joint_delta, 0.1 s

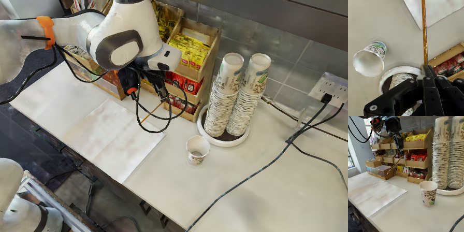R joints -65 -8 48 -115 -1 118 17, 540 -173 259, 9 -14 -99, 55 83 -7, 1. Camera 170 -472 836, 47 32 -82, 57 -83 0

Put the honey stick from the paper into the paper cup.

R489481475470493577496499
